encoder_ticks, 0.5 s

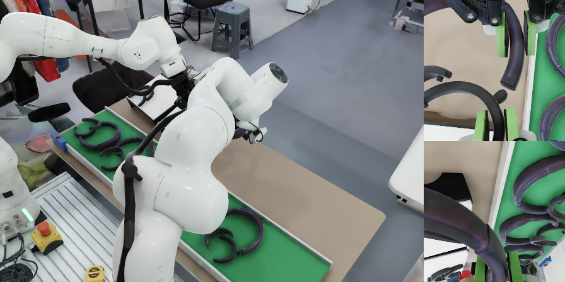R joints 26 16 -7 -92 38 107 90, 570 -51 234, -16 55 -82, -98 -19 6, 15. L joints 3 9 -32 -102 -20 129 59, 576 31 255, 11 -48 -87, -97 -25 1, 13. Camera -104 -720 1051, 52 52 -67, 71 -71 0
2347,2235,1972,1006,2486,3267,3066,15,2086,2149,1679,886,1817,3510,2718,13

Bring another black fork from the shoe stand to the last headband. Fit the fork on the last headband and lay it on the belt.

2249,2360,2001,1105,2666,3087,3013,0,2124,2057,1650,694,1388,3740,3154,0
